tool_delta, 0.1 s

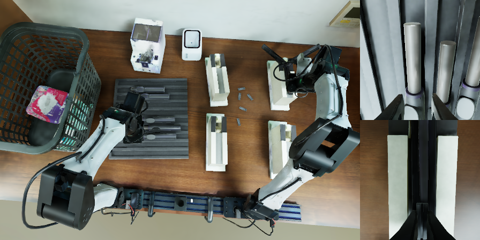R 445 781 389, 1 94 33, 100 0 -4, 9. L -160 830 206, 2 100 9, -2 -9 100, 24. Camera 897, 1 95 30, 100 -1 0

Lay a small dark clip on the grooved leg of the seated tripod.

R498499503500499500513 L500500505502500500499
